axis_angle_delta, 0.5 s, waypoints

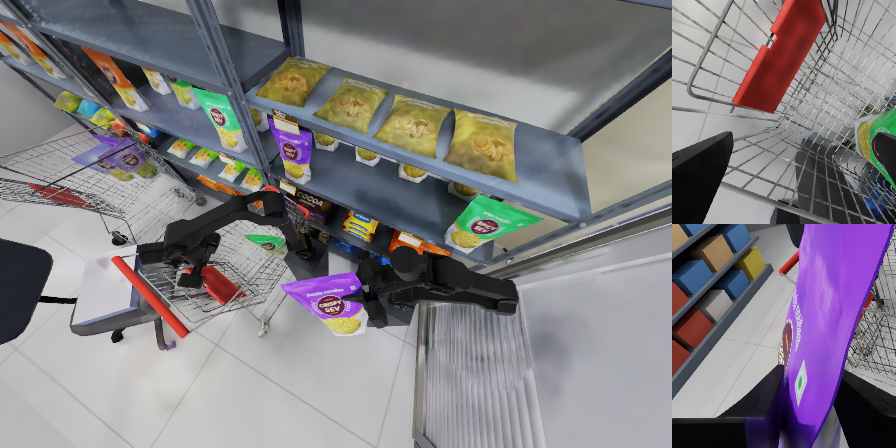R -121 -15 271, -56 70 -44, 83 45 -34, 23. L -227 466 100, -10 21 -97, 93 36 -2, 86. Camera -213 -17 815, 43 19 -89, 45 -89 3

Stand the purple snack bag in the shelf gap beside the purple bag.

right gripper: 1.7
left position: 14.4 3.1 -9.0; rotation: -0.59 -0.81 -0.03 14.1
